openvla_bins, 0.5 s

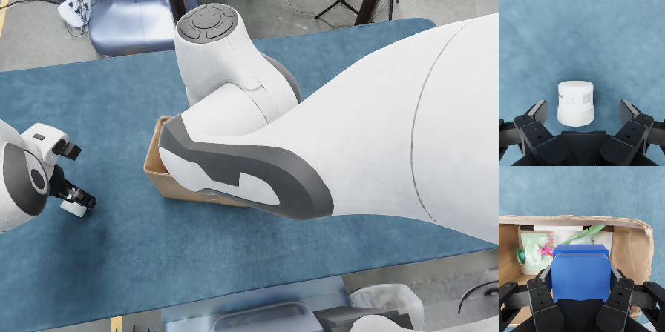R -50 -36 655, -1 38 93, 99 12 -4, 61. L -394 70 717, 1 39 92, 93 34 -15, 85. Camera 758, 1 -39 -92

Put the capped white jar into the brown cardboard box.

127 146 168 128 128 128 63 128 133 138 128 128 127 255
